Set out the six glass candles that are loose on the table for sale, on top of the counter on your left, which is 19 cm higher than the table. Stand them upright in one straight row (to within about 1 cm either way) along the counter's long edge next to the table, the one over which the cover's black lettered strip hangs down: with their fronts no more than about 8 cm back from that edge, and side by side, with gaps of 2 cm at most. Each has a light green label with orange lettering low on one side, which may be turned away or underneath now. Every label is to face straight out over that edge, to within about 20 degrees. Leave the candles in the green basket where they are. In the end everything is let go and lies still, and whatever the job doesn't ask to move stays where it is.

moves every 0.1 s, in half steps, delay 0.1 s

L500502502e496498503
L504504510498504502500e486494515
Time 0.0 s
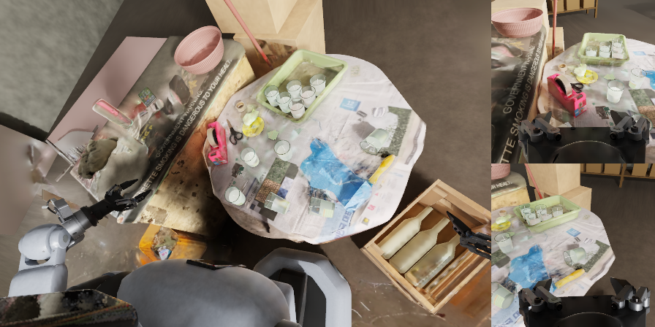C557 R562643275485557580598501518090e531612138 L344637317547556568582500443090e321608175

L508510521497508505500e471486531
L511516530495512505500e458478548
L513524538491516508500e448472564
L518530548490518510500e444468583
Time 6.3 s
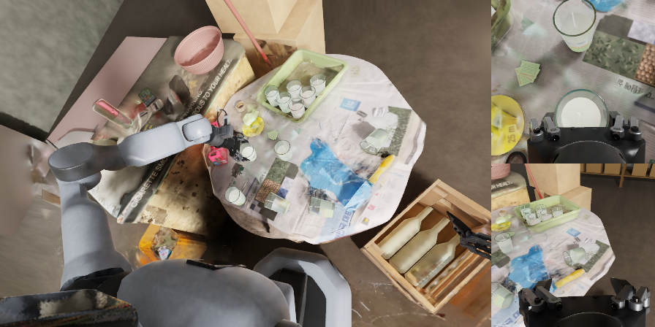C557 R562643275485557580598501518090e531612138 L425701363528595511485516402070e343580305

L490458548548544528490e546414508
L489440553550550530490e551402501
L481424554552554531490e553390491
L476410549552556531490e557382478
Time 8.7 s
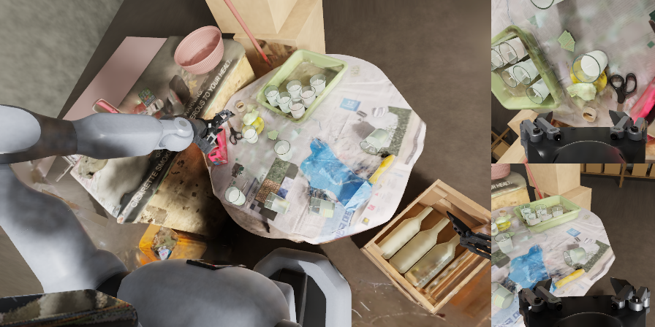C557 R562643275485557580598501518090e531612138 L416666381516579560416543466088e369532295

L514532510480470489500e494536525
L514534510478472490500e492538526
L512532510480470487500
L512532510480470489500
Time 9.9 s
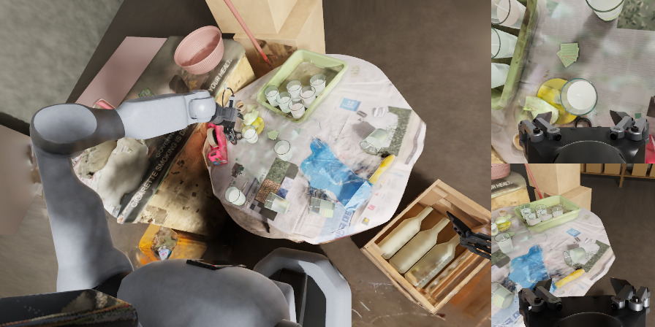C557 R562643275485557580598501518090e531612138 L422685384507596526464527410089e373554309

L504520510489480494500e495540515
L503512508493488495500
L501508506495490497500
L503508506493490497500
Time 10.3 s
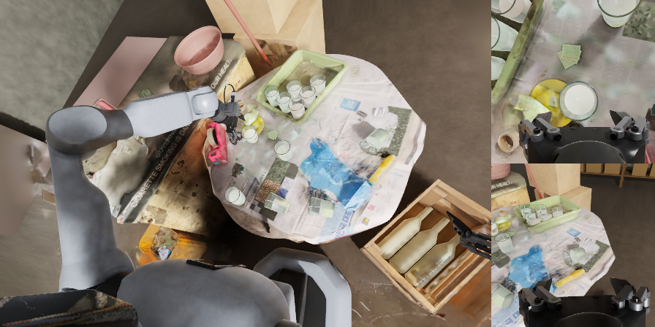C557 R562643275485557580598501518090e531612138 L423689385508598520475521405089e373559311

L503510504493490497500
L501510506495492497500
L503510504493492497500
L503510504493492497500
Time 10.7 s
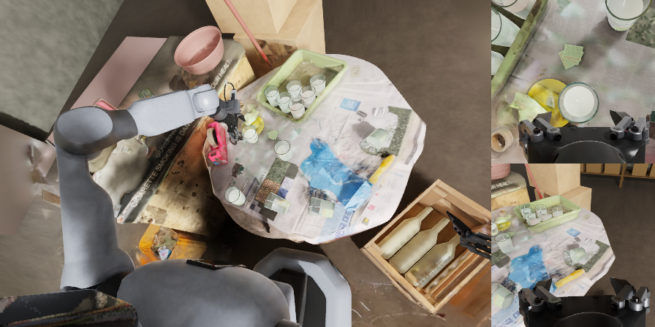C557 R562643275485557580598501518090e531612138 L423691385509598516482517403089e373562312

L503506506495492497500
L501504504
hold
hold
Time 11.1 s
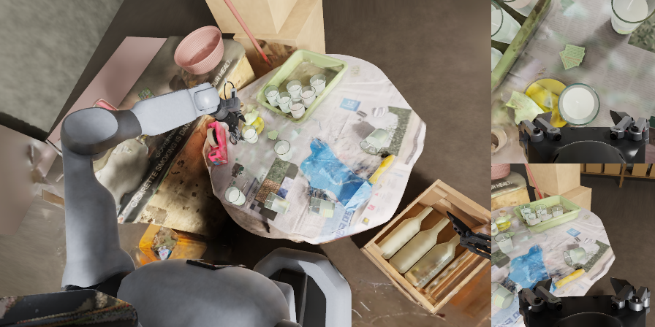C557 R562643275485557580598501518090e531612138 L423692386510599513486514402089e374564313

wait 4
L507512503
L513522506502500498500
L513546506
L508558509
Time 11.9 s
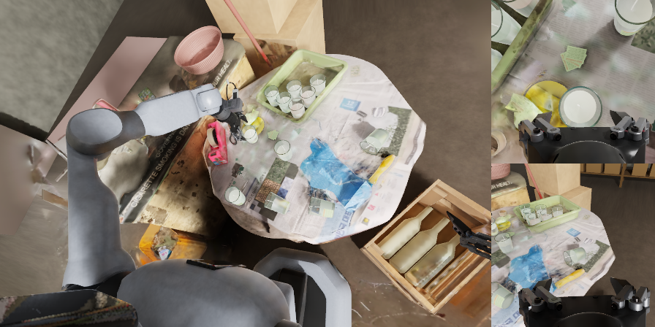C557 R562643275485557580598501518090e531612138 L425695387510599514486515402089e375567314

L505548505
L505532505
L505522507e497528505
L503516504500500498460e492522503
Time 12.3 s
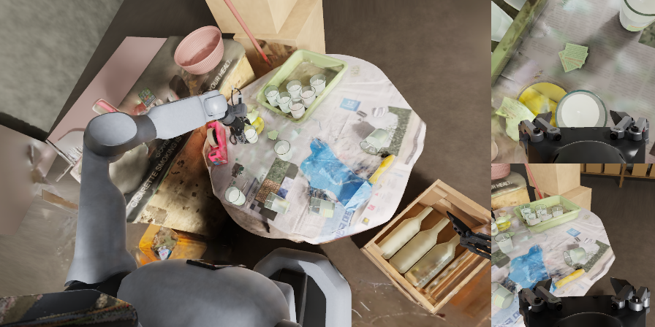C557 R562643275485557580598501518090e531612138 L426704388510599514486515402089e377573316

L500506500500498498460
L499498504500500500468
L500498502500500500479
L500498502500500500479
